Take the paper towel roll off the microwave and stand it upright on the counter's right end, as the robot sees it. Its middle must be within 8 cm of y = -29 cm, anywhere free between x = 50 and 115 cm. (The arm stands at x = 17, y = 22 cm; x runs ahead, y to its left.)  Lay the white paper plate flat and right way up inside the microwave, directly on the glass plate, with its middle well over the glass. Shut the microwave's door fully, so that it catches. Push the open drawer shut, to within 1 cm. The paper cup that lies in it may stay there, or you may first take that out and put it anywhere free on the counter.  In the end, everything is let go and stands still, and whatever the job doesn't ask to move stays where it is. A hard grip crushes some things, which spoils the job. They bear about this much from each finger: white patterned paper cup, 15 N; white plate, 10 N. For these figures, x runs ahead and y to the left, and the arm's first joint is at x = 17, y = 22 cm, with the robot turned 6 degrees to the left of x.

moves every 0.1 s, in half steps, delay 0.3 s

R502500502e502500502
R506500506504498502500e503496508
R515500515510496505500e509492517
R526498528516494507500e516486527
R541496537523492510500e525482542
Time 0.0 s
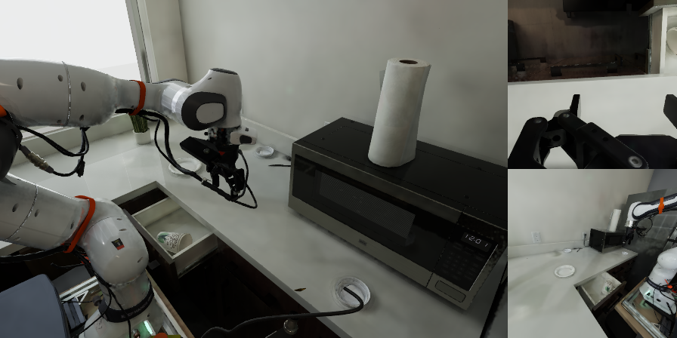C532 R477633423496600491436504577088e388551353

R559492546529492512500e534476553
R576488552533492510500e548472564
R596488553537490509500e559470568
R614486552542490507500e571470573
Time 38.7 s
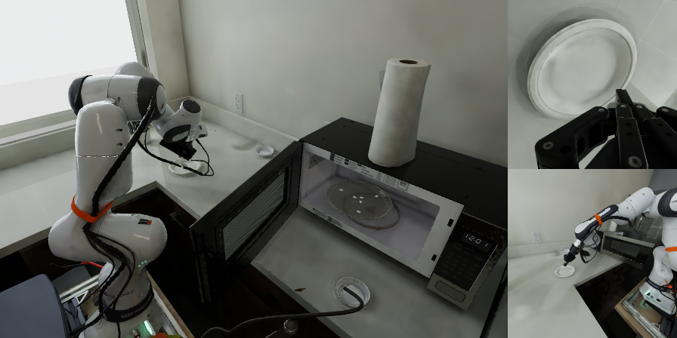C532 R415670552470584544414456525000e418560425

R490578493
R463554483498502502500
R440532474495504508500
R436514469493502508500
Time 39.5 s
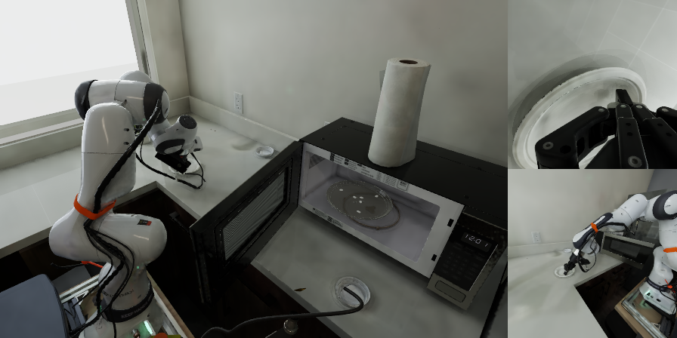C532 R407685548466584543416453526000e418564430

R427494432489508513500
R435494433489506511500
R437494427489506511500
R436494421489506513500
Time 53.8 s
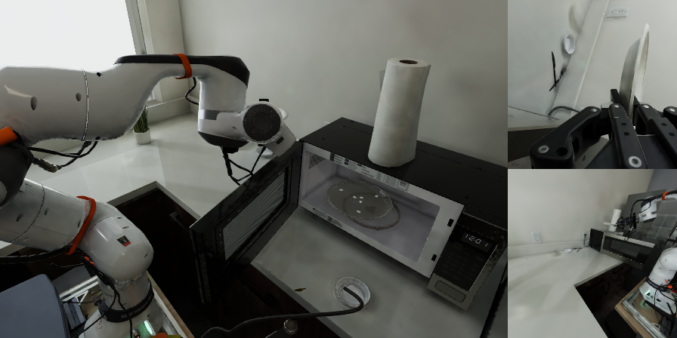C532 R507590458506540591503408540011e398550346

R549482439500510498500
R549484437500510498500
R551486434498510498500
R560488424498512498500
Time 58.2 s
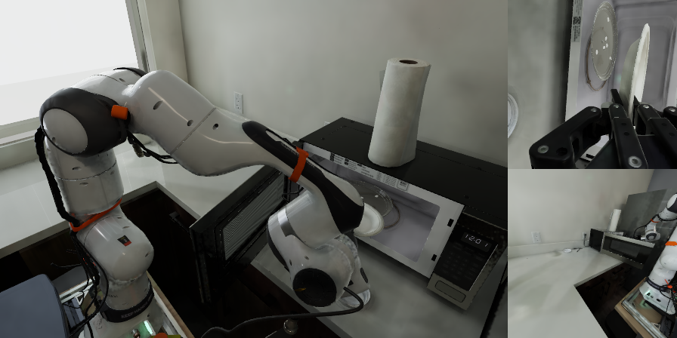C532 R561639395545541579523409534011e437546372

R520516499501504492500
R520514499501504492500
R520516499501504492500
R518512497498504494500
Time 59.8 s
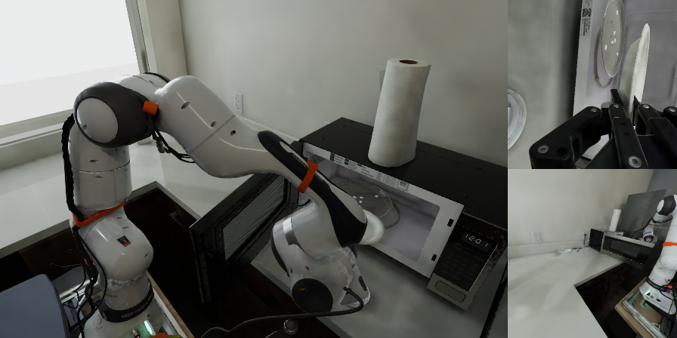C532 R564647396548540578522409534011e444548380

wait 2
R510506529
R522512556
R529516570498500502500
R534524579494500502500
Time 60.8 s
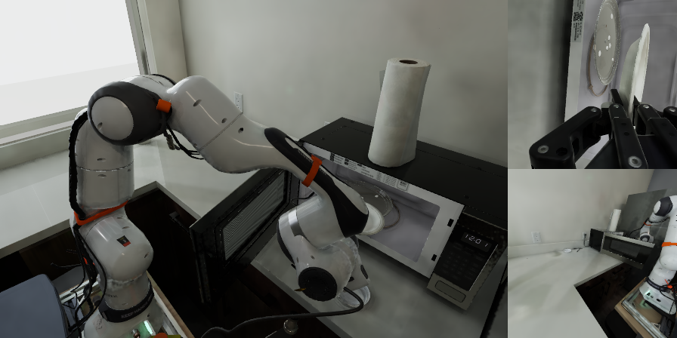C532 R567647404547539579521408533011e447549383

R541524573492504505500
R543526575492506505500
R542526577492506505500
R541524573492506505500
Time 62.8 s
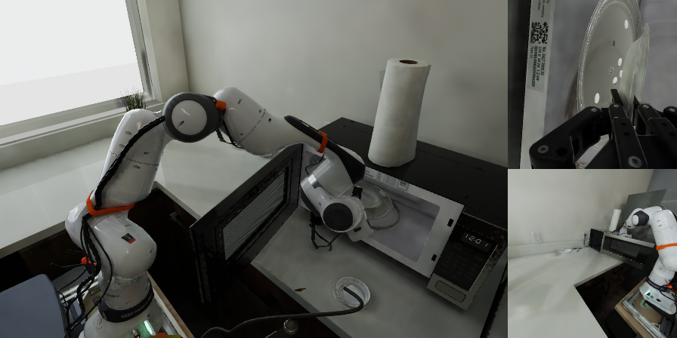C532 R587663451544551574527414543011e460567411

R506510504486504505500
R506504502490504503500
R504500500490502501500
R502498498492502501500
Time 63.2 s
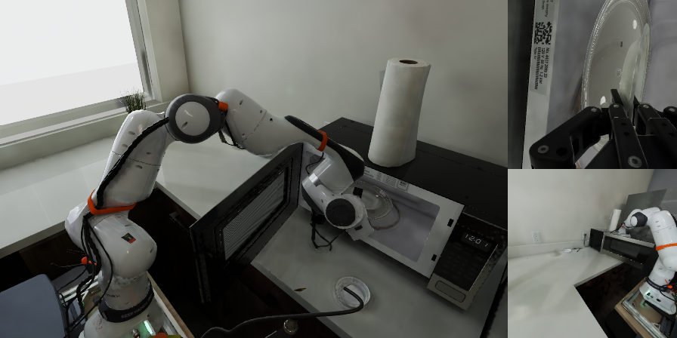C532 R588666452542555572529417547011e461568413

R502496498492502501500
R502496498492504501500
R500496500494502502500
R498496502
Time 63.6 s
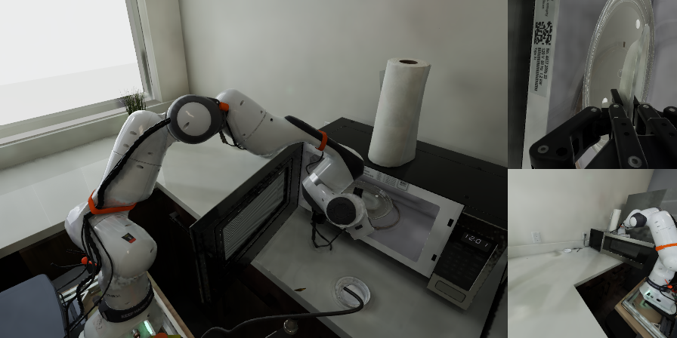C532 R588667452542556571530417547011e461569414

R496496500
R498496496
R498496494
R498496496
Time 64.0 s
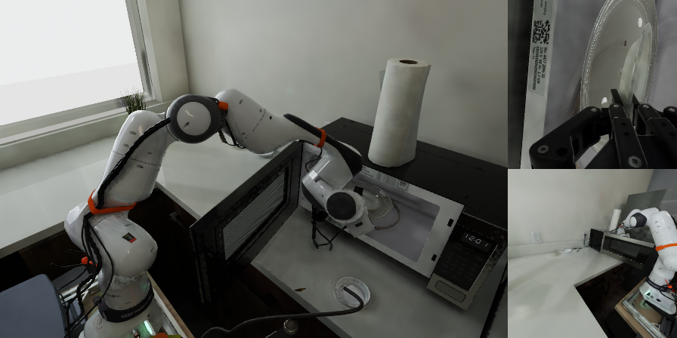C532 R589667453542559569531419550011e461569414

R496498498
R496498500
R494500502
R496500502
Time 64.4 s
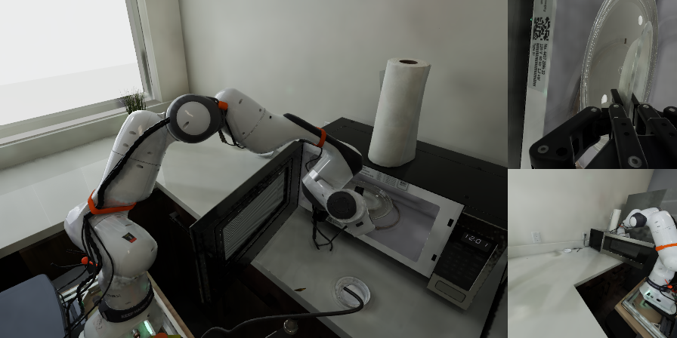C532 R589666452543559569531419550011e461569414

R492496497500500500507
R490494493500500500507
R489492489500500500513
R487490487502500500507
R482488479502500500506
R474486470
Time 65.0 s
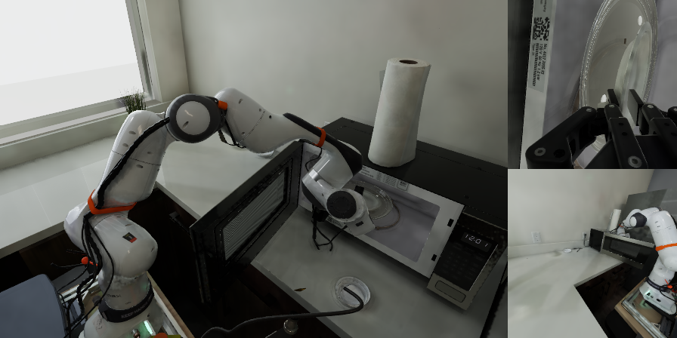C532 R589666452543559569531419550019e461569414

R469484464
R465482461
R461480457
R457478455
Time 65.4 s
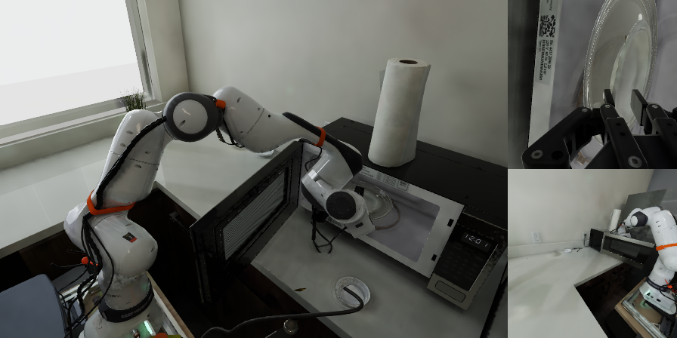C532 R588665449543559568532420550025e460567413

R448468444500496498500
R443458436498494498500
R440454438498494498500
R439448435498494498500
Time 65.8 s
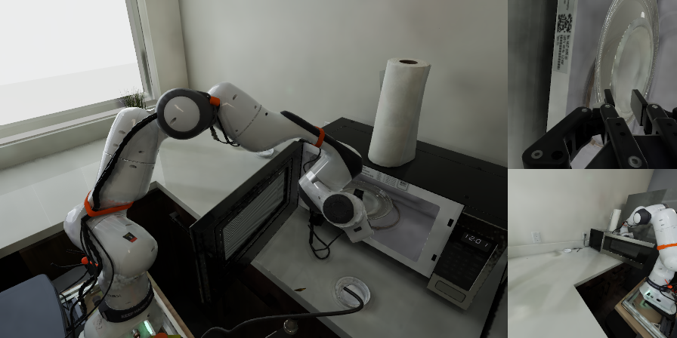C532 R584663442543560567533420550025e457563409

R439448435498494498500
R440450438
R453460454
R459464463500498496500
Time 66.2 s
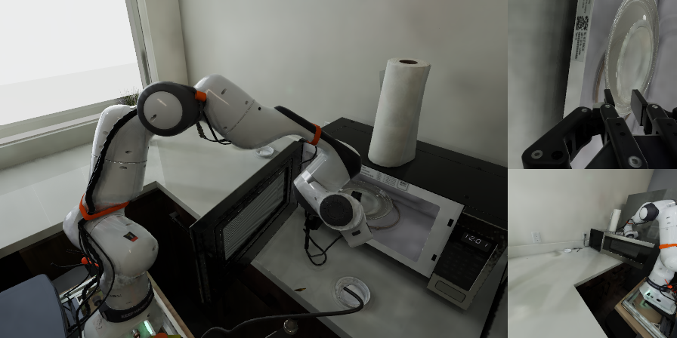C532 R578658431541562566533422553025e452557402

R464470467498498496500
R468474472
R474476474498498498500
R478478478
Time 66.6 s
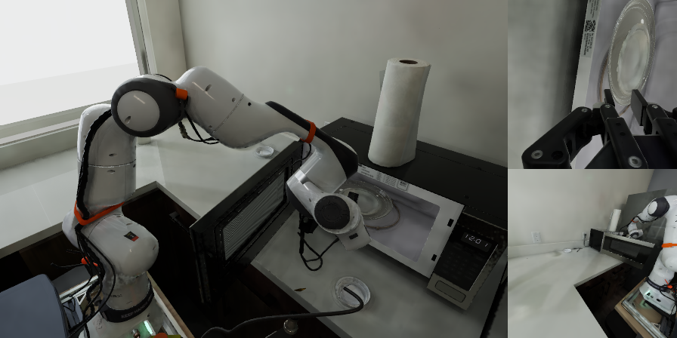C532 R572653423541563566532422554025e447551393

R481480481
R485480483498502498500
R487482485
R487482487
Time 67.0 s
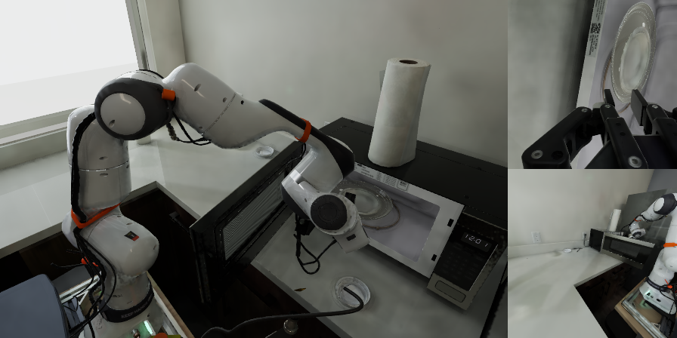C532 R569650419540564566531423556025e443549387

R489482487
R491484489
R494486494
R496490496
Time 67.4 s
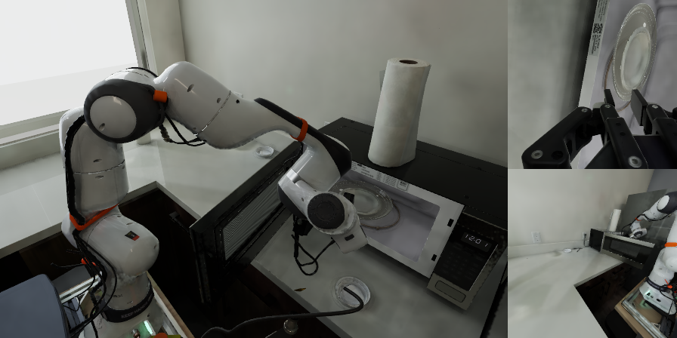C532 R567649417540565565532424556025e441547384

R498492498
R500492498
R500494500
R500494500
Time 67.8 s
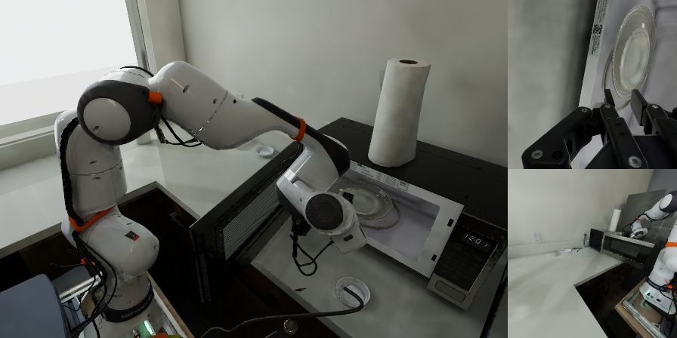C532 R566648416540564565532423556025e440547382

hold
hold
hold
hold
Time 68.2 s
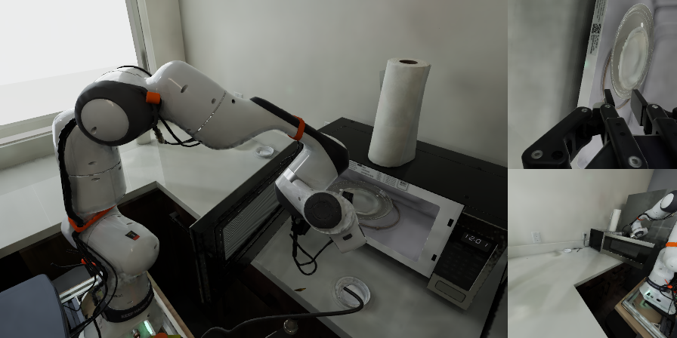C532 R566647416541564565531423556025e439546381

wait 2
R498496504500496500500e500500500
R491480513506492500500e493498487
R476454530512484499500e482494469
R458418549522474498500e464488445
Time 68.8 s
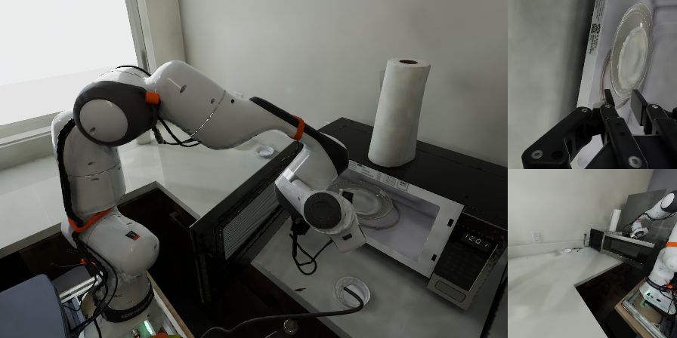C532 R566647416541564565531423556025e439546381

R436376559528466496500e441486426
R412334558531458492500e416484412
R384298550527452486500e386486408
R353278537519446481500e356492413
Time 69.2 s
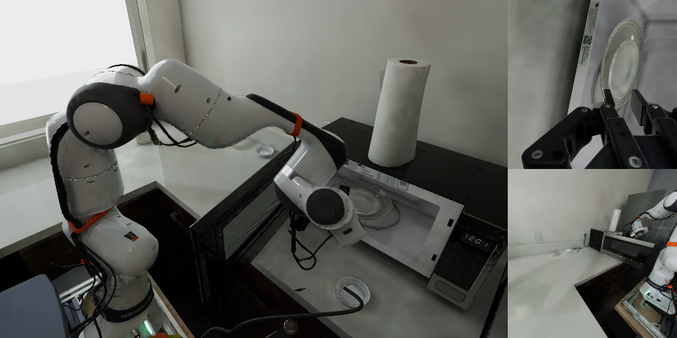C532 R564644419537562569528422556025e438546379

R380336519513462485500e384496439
R357346508501460482500e367504456
R328362499487458479500e347512479
R294372491470454476500e321524503
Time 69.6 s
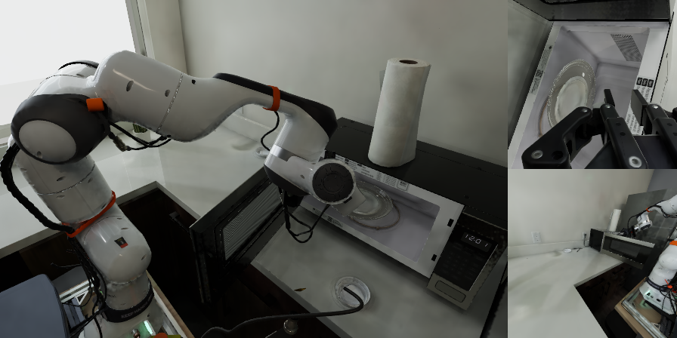C532 R549614429521551584508414550025e423544366

R275392478454460477500e299538531
R272432461437470477500e293554563
R285480448425482483500e303570596
R310524438415496490500e325582624
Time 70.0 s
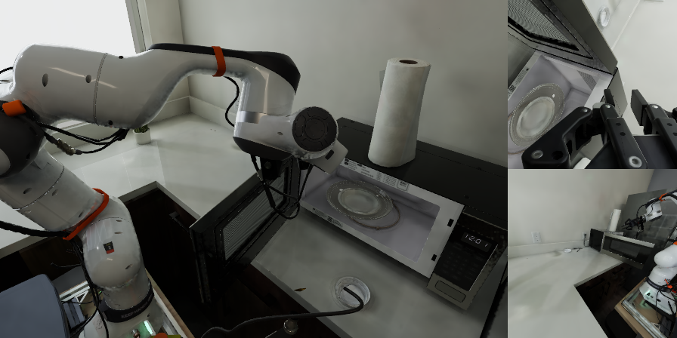C532 R529594429510553585488416553026e405545360

R339556430410508497500e355588644
R369572424412518504500e388590654
R395574422419526508500e419586652
R419568428429528511500e446578640
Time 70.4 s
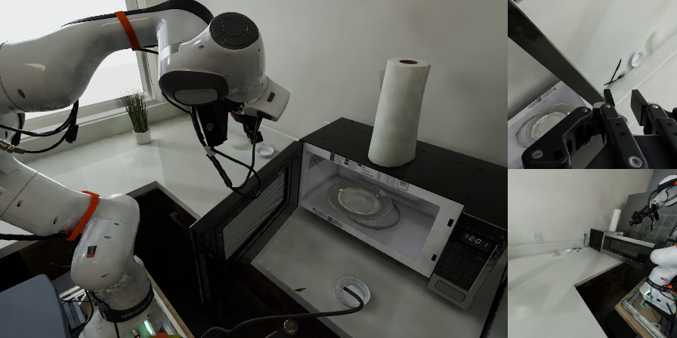C532 R493584422508581558468447579026e373555371

R438556439445528510500e469564618
R459540457463522511500e488544587
R476526474479514511500e500522558
R487516487491508509500
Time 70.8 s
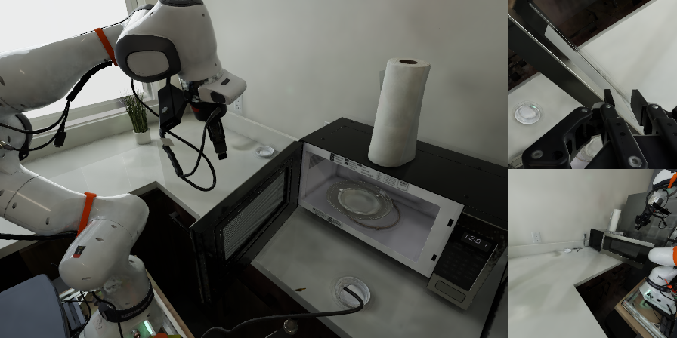C532 R478591413512597523476481595026e359567388

R494512496497504510500
R496510500499502510500
R496510502499502510500
R496510502499502510500
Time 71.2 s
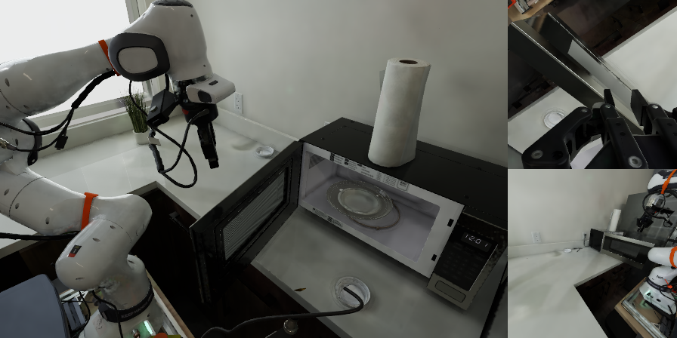C532 R474595408514599506484496599026e355573396

R498508502499502510500
R502504504499500508500
R504500506
R503496508
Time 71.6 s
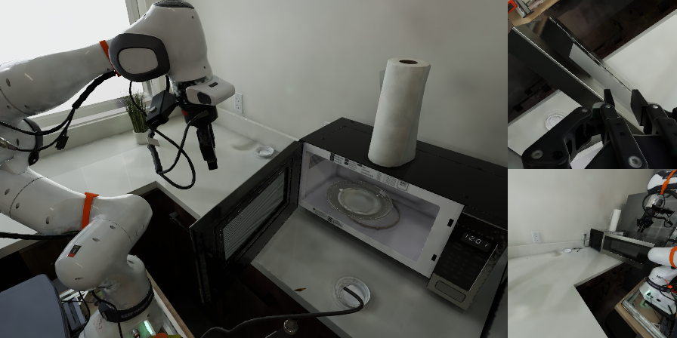C532 R473596407512599505486497599026e356573397

R503492510
R501490510
R500492506
R500496504
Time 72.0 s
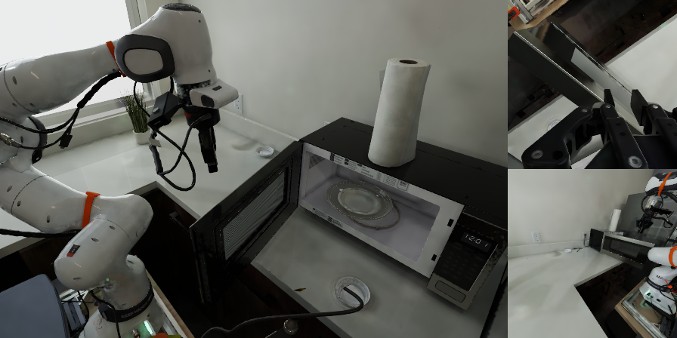C532 R473597407509600504487497599026e357573399

hold
hold
hold
hold
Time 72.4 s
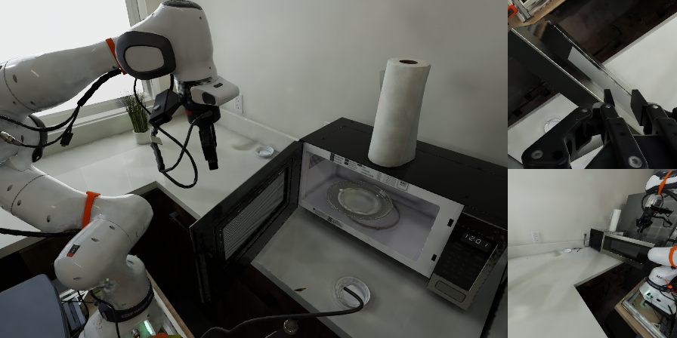C532 R473596408509599505485496599026e358572399

R492530497500500500485
R484558497500500500485
R478586492500500498478
R477604488500502496488
R485584489499502492490
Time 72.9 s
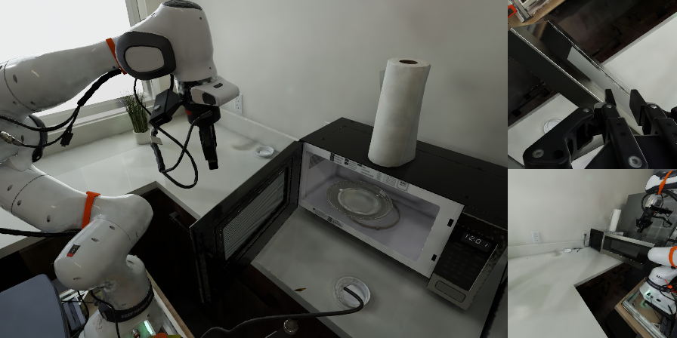C532 R473597408508600506485496599018e357572399

R493588485499500490500
R499592482499500490500
R501582482499500490500
R522570468501496486500
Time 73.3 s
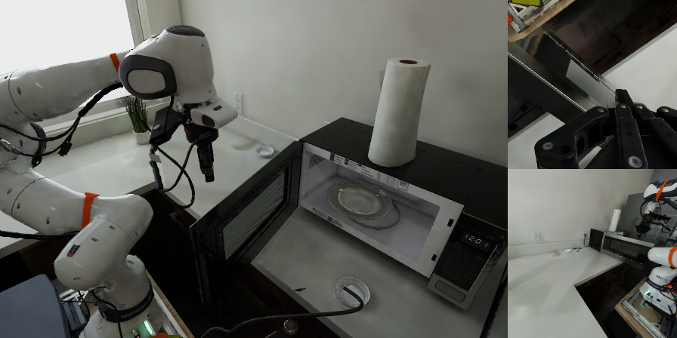C532 R470608407505600506486495599001e354576400

R546554453503494482499
R556544446505492480499
R565532439507492480499
R571522433507492480499
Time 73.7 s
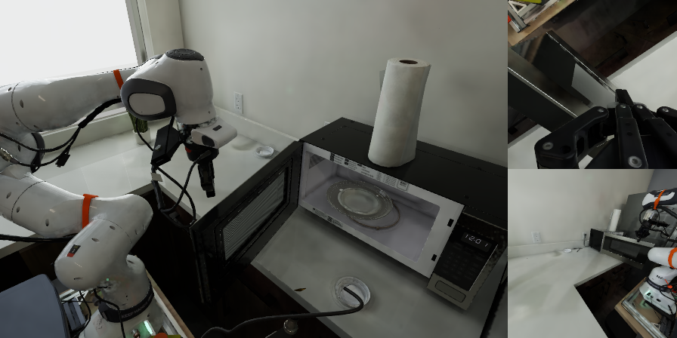C532 R470617404506600506486495599001e352580400

R579516428505492480499
R564514441503494486499
R564514441503492486499
R570514441501492484499
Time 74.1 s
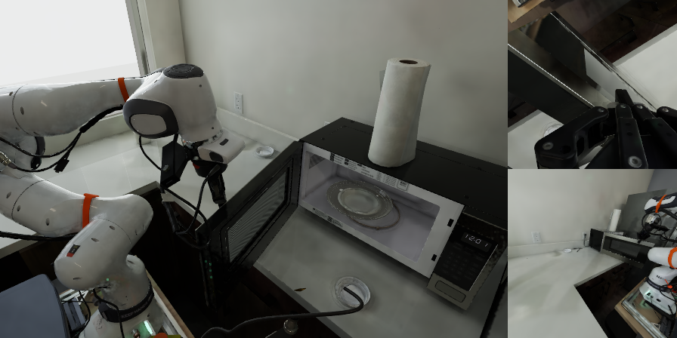C532 R480621396516598511481492598001e353578400

R579514436503490482499
R564516449501492486499
R568516451503492486499
R574514453503490484499
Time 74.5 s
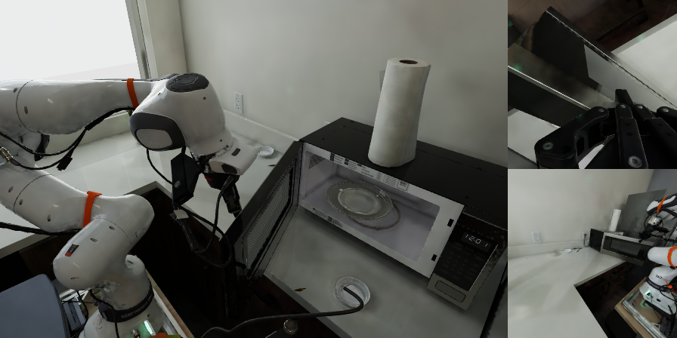C532 R490621389523596515477491597001e358572399

R584512452505488482499
R569510463505490486499
R576508469507490484499
R586506474507490482499
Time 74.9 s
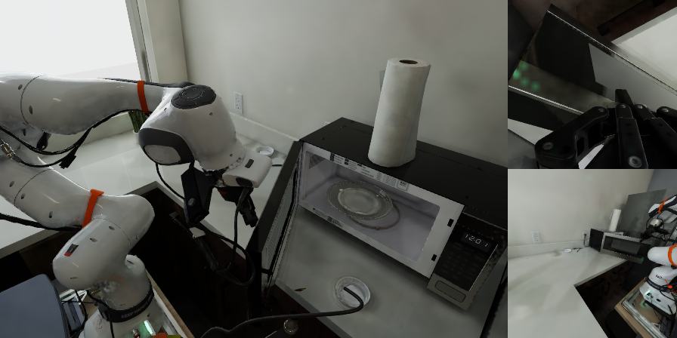C532 R500622381530594518472491596001e364565397

R596504475507490480499e573444457
R579504484505490484499
R583506486507490484499
R591504487507490482499
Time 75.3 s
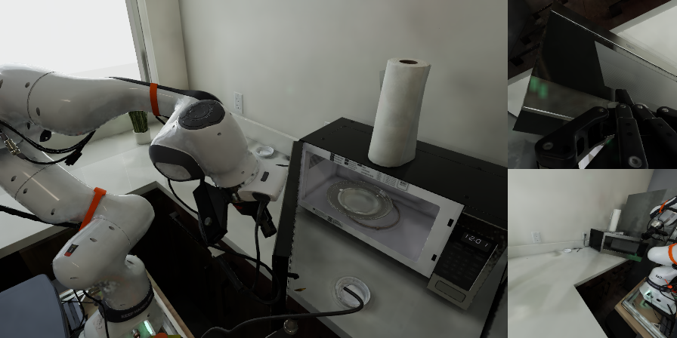C532 R510622375536591522468490594001e371558393

R601504487507488480499
R583506494505490484499
R588508498505490484499
R594508503507490484499
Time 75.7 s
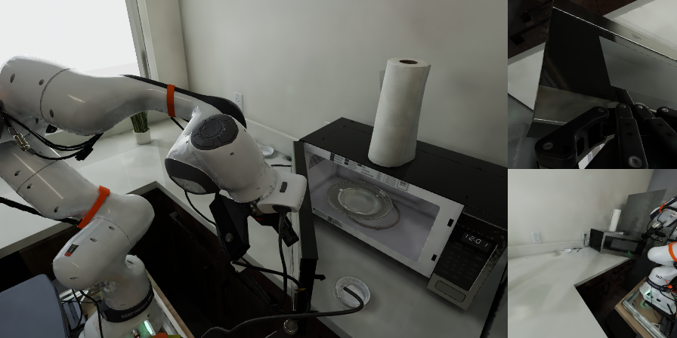C532 R521622370543586526464490593001e380552389

R604506504507488480499
R586506504505490484499
R590508507505490484499
R596508509505490484499
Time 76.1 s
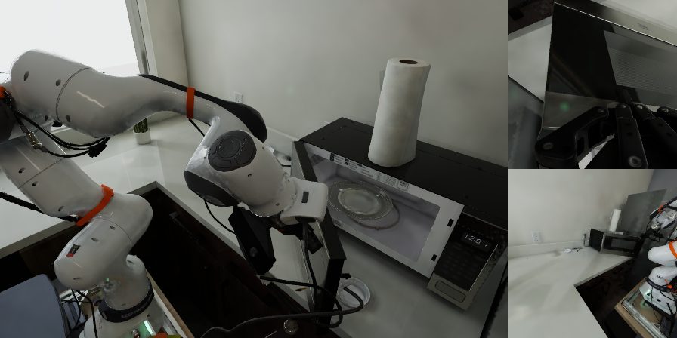C532 R532622368549582531459490591001e390547383

R605508512505490480499
R587508512503492486499
R591512515501492486499
R595510519501492484499
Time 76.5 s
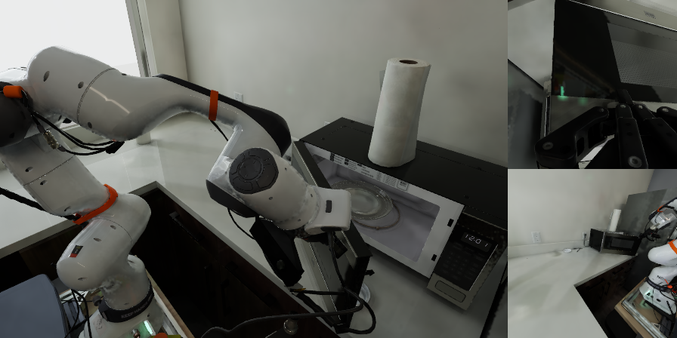C532 R544622367554576536455490589001e400544378

R605508522503492480499
R587510520503494484499
R589512522501494486499
R592512527501494484499
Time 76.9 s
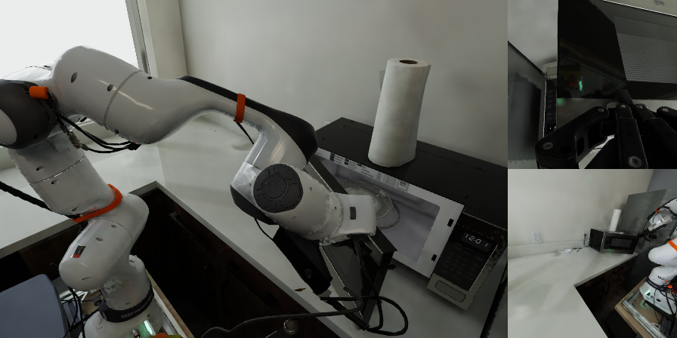C532 R556622368558571540450491586001e411543374

R602510531501492482499
R584512528501494486499
R586514530501494486499
R590514537501494486499
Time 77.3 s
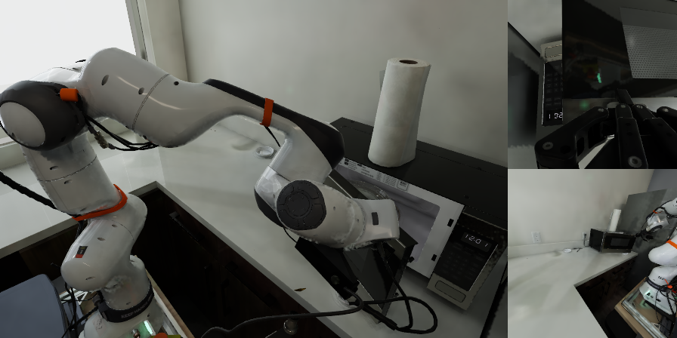C532 R568622369562564545447493584001e422543373

R597512543501494484499
R577512538501494488499
R579514542501494488499
R575514546501494490499
